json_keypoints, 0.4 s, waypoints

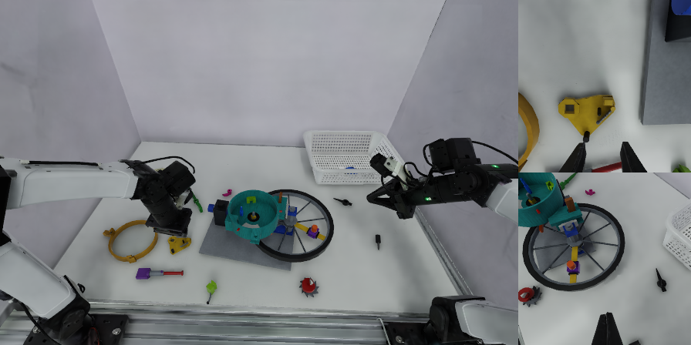R 256 -279 213, 42 62 -66, 83 -56 0, 0. L 235 229 73, 16 -7 -98, -18 -98 4, 24. Camera -174 11 666, 75 0 -66, 2 -100 2
{"right": {"points": [205.6, -352.8, 292.3, 247.6, -273.0, 212.5, 264.2, -284.2, 212.5]}, "left": {"points": [216.3, 237.9, 190.9, 231.2, 207.8, 73.6, 239.2, 251.0, 71.8]}}

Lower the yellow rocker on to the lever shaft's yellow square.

{"left": {"points": [216.0, 236.3, 184.7, 233.5, 211.4, 66.6, 240.3, 254.0, 66.5]}}
